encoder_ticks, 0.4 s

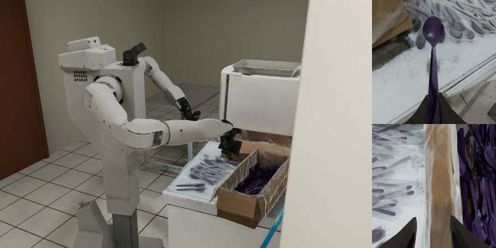R joints -80 -51 91 94 -55 -44 31, 658 -121 199, 25 48 -84, 91 -41 3, 37. L joints 56 98 -92 -127 63 11 8, 407 323 136, 54 -52 -67, -70 -71 -1, 10. Torso joints -168. Base. Head 6 55. Camera 689 -1644 917, -17 92 -34, 98 18 0
1140,1469,3080,3119,1424,1549,2397,37,2682,3159,1002,604,2765,2168,2139,10,-168,0,0,2048,2113,2671

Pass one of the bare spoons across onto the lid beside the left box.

1127,1482,3094,3057,1448,1553,2421,41,2609,3166,1023,627,2819,2114,2054,0,-168,0,0,2048,2113,2673
